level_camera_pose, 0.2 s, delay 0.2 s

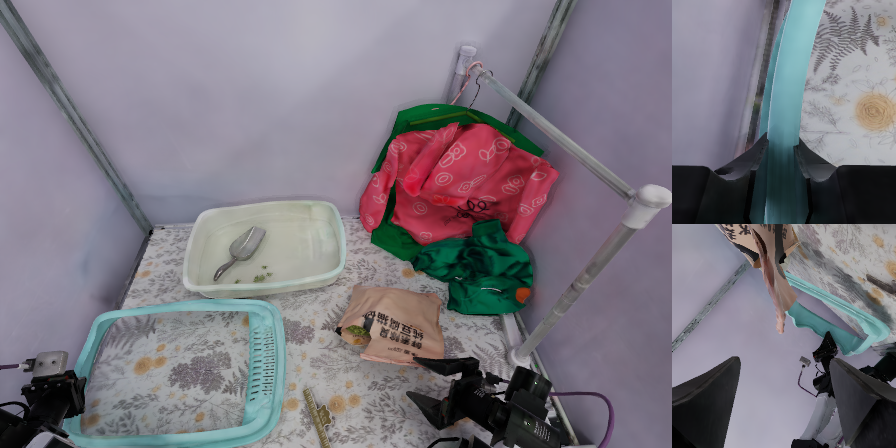R 163 700 218, -59 49 64, -18 69 -70, 69. L -583 775 236, -25 39 89, 96 18 19, 15. Camera 873, 0 74 67, 100 1 0
R541675304441549564482569430069 L354694309475539589596518519015

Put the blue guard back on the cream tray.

R539660304442550565487573433069 L358677313476527593597511521000
